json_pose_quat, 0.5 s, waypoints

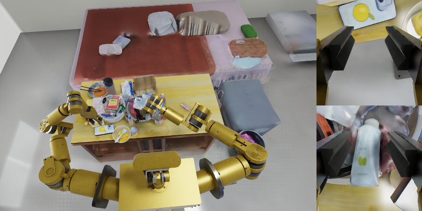R 533 42 105, 48 4 -88, 8 -100 0, 44. L 418 396 194, 7 -1 -100, -17 -99 0, 40. Camera -166 1 1322, 52 -3 -85, -8 -100 -1
{"right": {"position": [0.533, 0.042, 0.105], "rotation": [0.011, -0.968, -0.037, -0.248], "gripper": 0.044}, "left": {"position": [0.418, 0.396, 0.194], "rotation": [0.001, 0.996, -0.085, 0.034], "gripper": 0.040}}

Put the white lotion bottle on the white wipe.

{"right": {"position": [0.532, 0.043, 0.086], "rotation": [0.011, -0.969, -0.036, -0.246], "gripper": 0.045}, "left": {"gripper": 0.041}}
